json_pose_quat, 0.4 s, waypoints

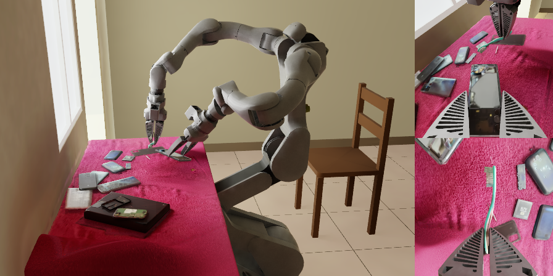R 578 -202 71, 11 -8 -99, 99 -8 11, 9. L 480 19 101, 56 -36 -75, -74 -62 -26, 70. Camera 541 1783 808, -10 -93 -34, -99 11 0
{"right": {"position": [0.578, -0.202, 0.071], "rotation": [0.066, 0.735, 0.675, 0.012], "gripper": 0.009}, "left": {"position": [0.480, 0.019, 0.101], "rotation": [0.029, 0.826, -0.437, 0.354], "gripper": 0.070}}

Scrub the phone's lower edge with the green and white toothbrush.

{"right": {"position": [0.551, -0.168, 0.074], "rotation": [0.051, 0.830, 0.555, 0.003], "gripper": 0.000}, "left": {"gripper": 0.029}}
